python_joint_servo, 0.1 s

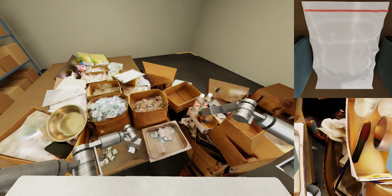R joints 148 -52 29 97 44 -74 -139, 540 -406 294, 54 10 -83, 18 -98 -1, 73. L joints -119 -113 146 -32 -12 67 -36, 419 124 12, 1 0 -100, -31 -95 0, 53. Torso joints 74. Base. Camera 72 -1 835, 76 1 -65, 1 -100 -1
right.servo_j([2.576, -0.906, 0.505, 1.685, 0.774, -1.285, -2.421])
right.gripper.move(0.073)
left.servo_j([-2.072, -1.979, 2.551, -0.554, -0.216, 1.161, -0.622])
left.gripper.move(0.053)
torso.move(0.074)
base.move(0.000, 0.000, 0.000)

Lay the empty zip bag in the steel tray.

right.gripper.move(0.072)
left.servo_j([-2.061, -1.966, 2.554, -0.609, -0.214, 1.200, -0.632])
left.gripper.move(0.050)
